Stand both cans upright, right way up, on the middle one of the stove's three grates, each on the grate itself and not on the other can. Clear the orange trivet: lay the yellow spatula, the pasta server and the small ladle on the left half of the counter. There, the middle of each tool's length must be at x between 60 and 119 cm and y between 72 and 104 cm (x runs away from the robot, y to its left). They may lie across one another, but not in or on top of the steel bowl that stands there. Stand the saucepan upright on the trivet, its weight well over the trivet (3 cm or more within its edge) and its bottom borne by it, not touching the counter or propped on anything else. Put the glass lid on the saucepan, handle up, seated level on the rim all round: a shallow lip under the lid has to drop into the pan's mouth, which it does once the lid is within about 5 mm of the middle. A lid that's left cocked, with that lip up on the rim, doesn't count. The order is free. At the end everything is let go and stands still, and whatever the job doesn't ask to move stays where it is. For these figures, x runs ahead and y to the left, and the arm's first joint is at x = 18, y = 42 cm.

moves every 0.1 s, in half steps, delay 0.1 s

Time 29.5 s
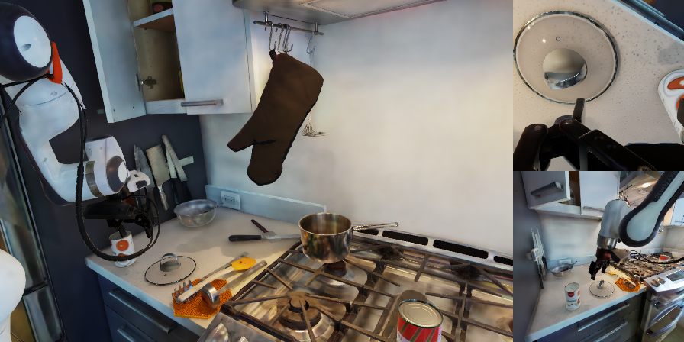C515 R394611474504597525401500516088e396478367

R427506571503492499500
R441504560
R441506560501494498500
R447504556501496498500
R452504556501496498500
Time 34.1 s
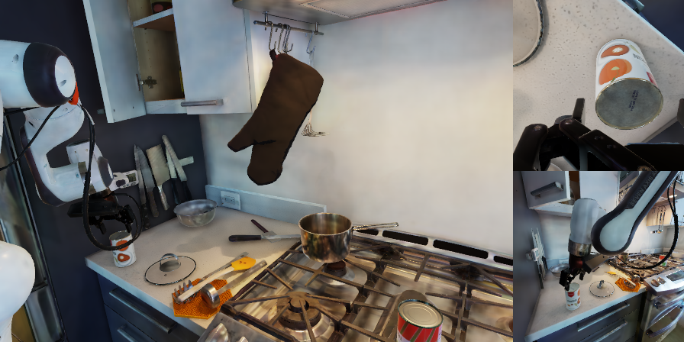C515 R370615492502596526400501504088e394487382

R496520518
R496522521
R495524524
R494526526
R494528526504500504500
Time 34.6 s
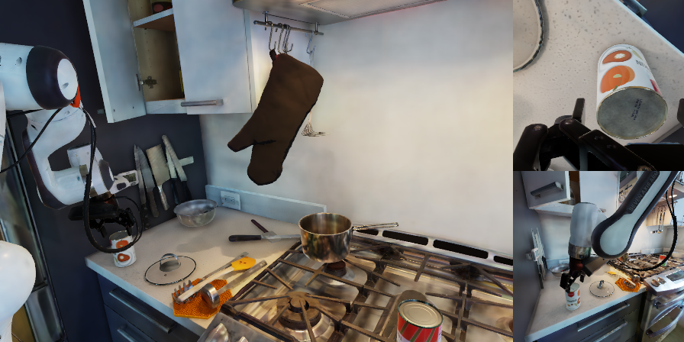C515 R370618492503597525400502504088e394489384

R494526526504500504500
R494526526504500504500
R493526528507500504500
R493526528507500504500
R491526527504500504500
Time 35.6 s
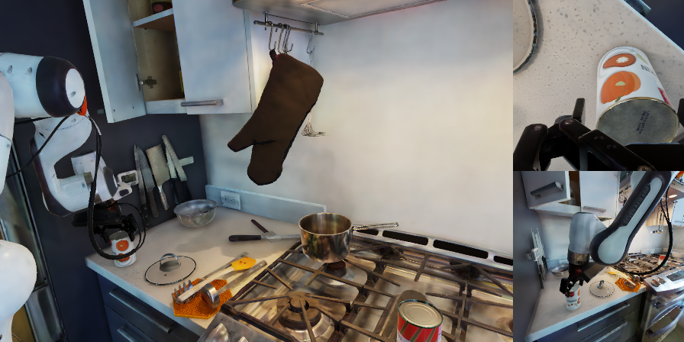C515 R370623494503597525400502504088e394492388

R493506519504500504500
R495508515
R496506512
R499504506
hold
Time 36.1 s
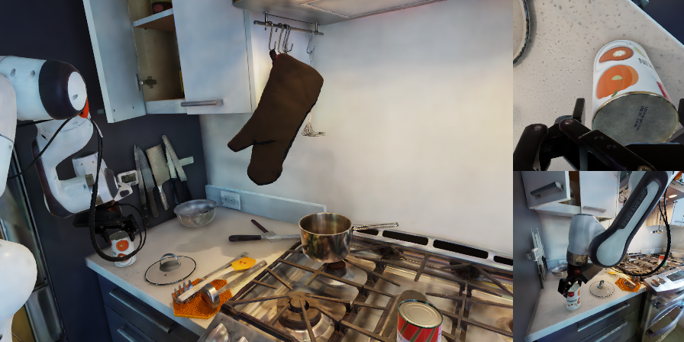C515 R369624496502596527400500504088e394493389

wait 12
R499498497
R499498497
hold
hold
R500498496500500500460
R500498496500500500460
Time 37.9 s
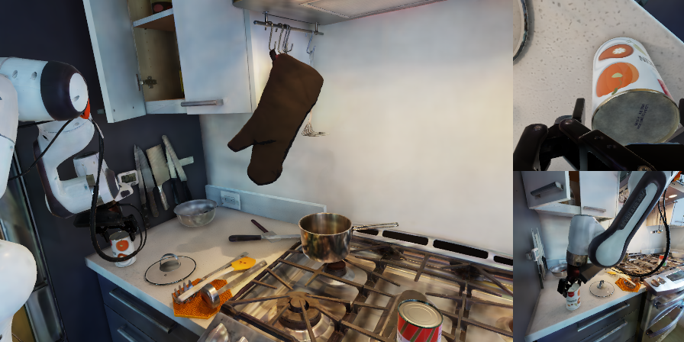C515 R369624497501596527400500504086e394494390

R500500496500500500460
R500500496500500500460
R500500496500500500460
R500500496500500500460
R500500496500500500460
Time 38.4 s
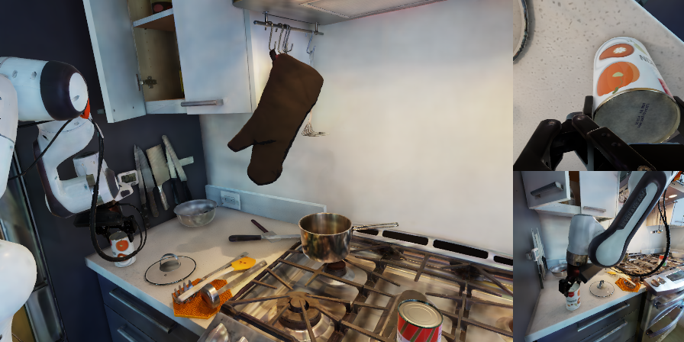C515 R370624497501596527400500504073e394493390

hold
hold
hold
hold
R499474502
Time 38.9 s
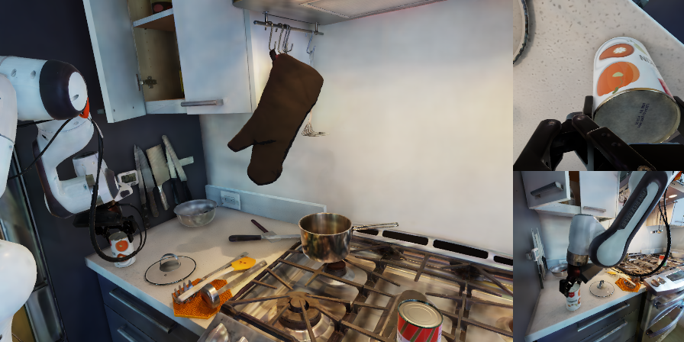C515 R369624496501596527400500504073e394493389

R501448503
R524418487501504498490
R549390473501506498490
R572398458500508496490
R586416445500510496490
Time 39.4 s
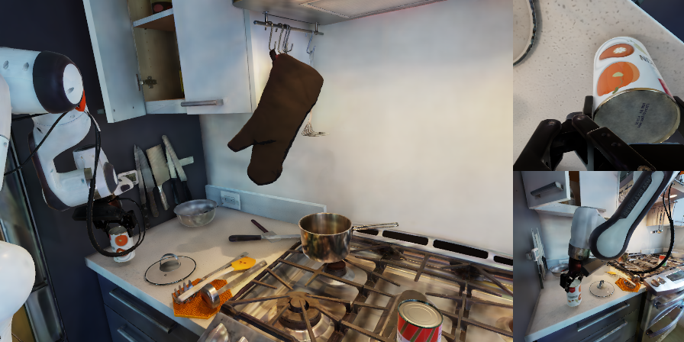C515 R373615494500596528400498508073e395488383

R589438439498510495490
R566458448497508496490
R562462453499508497490
R561460454499508497490
R569454456501510498490
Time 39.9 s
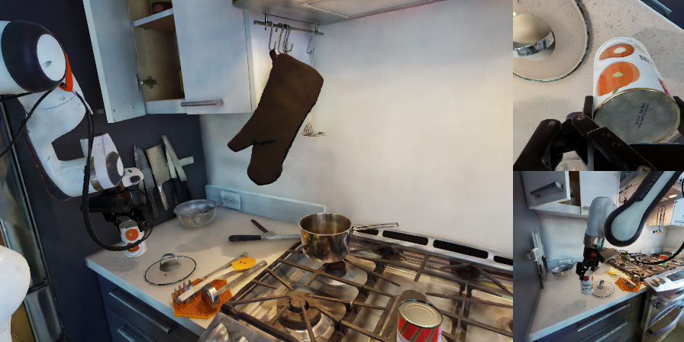C515 R387609485503596526401499515073e396481373

R557456466503506499490
R562454466504506497490
R563454464504508497490
R571454462504510497490
R558456469504506497490
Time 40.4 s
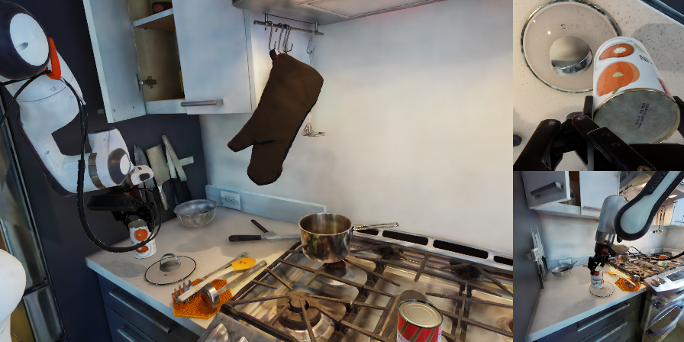C515 R399606476505597525402499522073e396477364

R563458469504506497490
R568458467504508497490
R577458462504510497490
R564460471504506497490
R566462471504506497490
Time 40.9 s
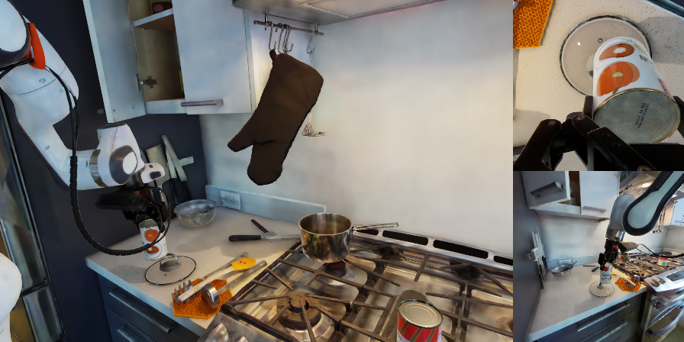C515 R413602467507597524404500529073e395474356

R567462469504508497490
R576464464504510497490
R563466473504506497490
R566466471504506497490
R569468470504508497490
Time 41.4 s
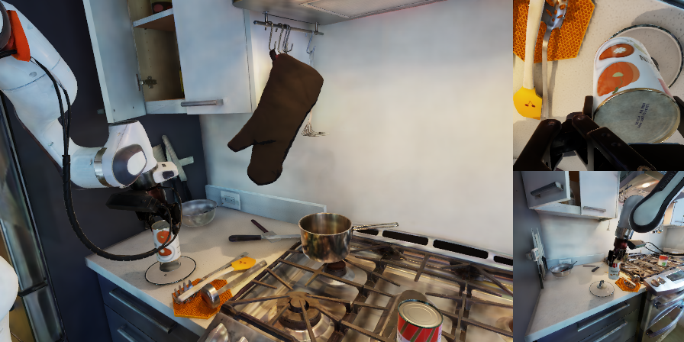C515 R424601459509597524406500535073e395473351

R577468467504510497490
R566470475504506497490
R567472473504506497490
R570474472504508497490
R579474468504508497490
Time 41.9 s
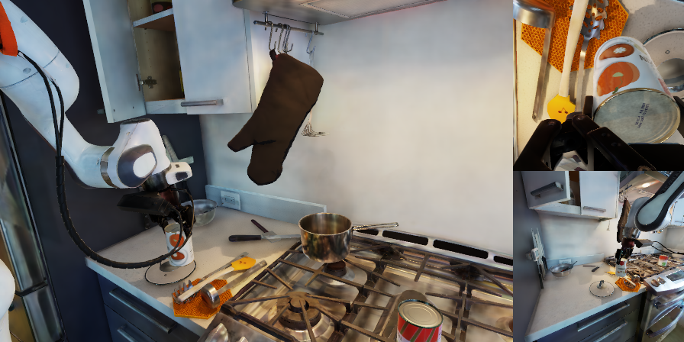C515 R438600450510597523409500542073e395472346

R567474478504506496490
R570476477506506496490
R572478476506508496490
R581480471506508496490
R571480479504506496490
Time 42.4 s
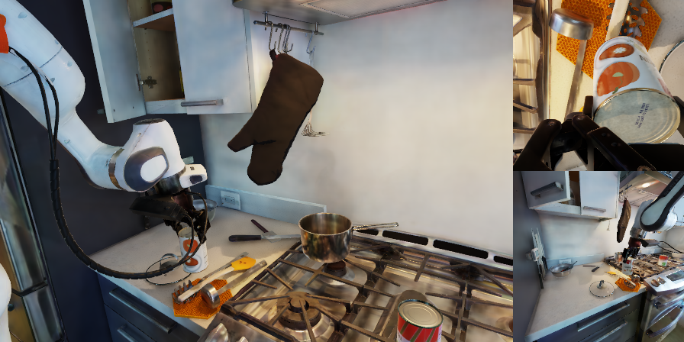C515 R449601442512597522412500548073e396472344

R573480479504506496490
R578480479504508496490
R585480473506508496490
R574480481506506496490
R577482480504506496490
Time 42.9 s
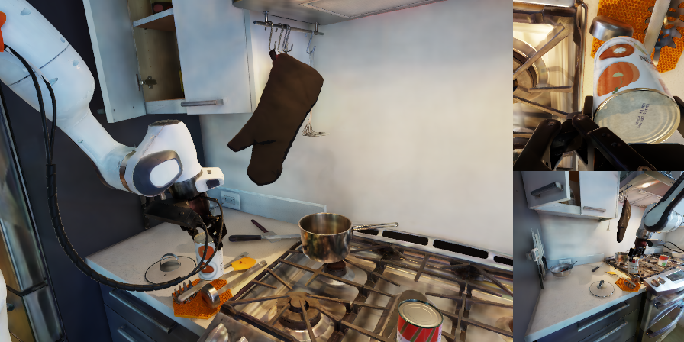C515 R463601432513597521416499555073e397472343

R581486480504508496490
R590488476504508496490
R580488484504506496490
R585490482503506495490
R591492483503508495490
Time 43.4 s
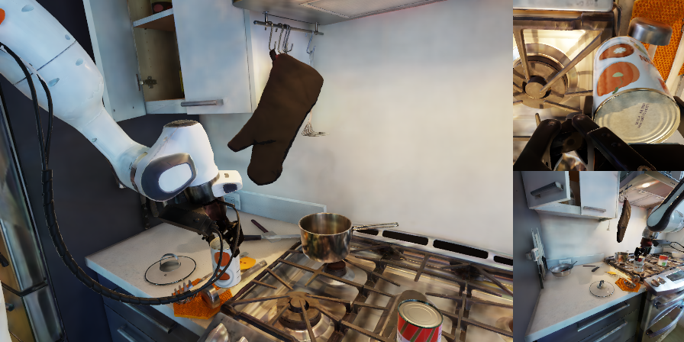C515 R474602423514597521420499560073e399472342

R599492480503508495490
R590490489503506495490
R597490488503506495490
R602490488503508495490
R609492483503508495490
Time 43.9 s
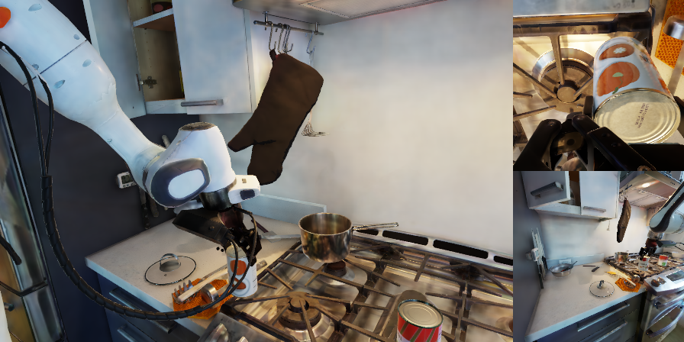C515 R485603415516597520424499565073e403472343

R599492489501506494490
R603492487501506494490
R605492483501508494490
R614492479501510494490
R601492486501506494490
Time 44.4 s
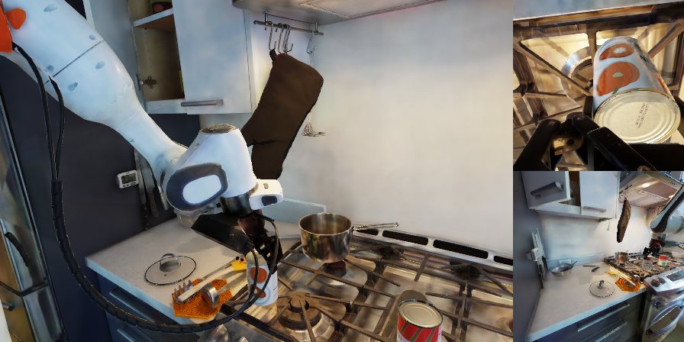C515 R496604408517597519429499570073e407473345

R604492485500506496490
R606494481500506496490
R613494476500508496490
R600494483499506497490
R602494479499506497490
